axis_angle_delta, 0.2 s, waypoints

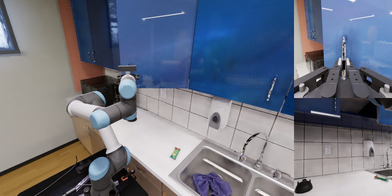R 297 65 666, 63 77 -1, 77 -63 1, 7. Camera -235 -624 872, 65 65 -38, 71 -71 0

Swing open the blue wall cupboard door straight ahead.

position: -1.5 -2.0 0.1; rotation: 0.24 0.03 0.97 2.2; gripper: 0.0
